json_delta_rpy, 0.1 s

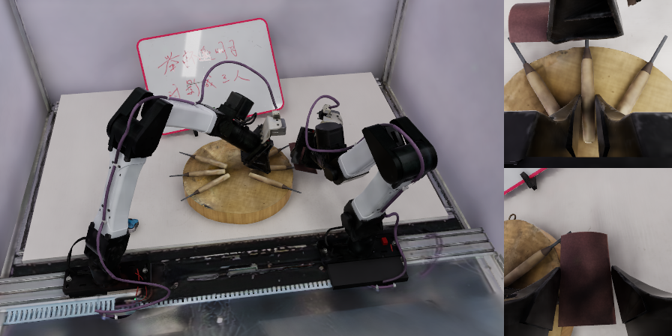R 306 -227 68, 91 11 -40, -3 -94 -33, 66. L 276 -117 64, -6 -77 -64, -100 6 2, 15. Camera -739 62 1041, 72 -10 -69, -13 -99 0

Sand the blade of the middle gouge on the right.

{"right": {"position": {"x": -13.5, "y": -0.5, "z": -3.6}, "rotation": {"roll": -0.1, "pitch": 1.8, "yaw": -0.2}, "grip": 0.55}, "left": {"grip": 0.00}}
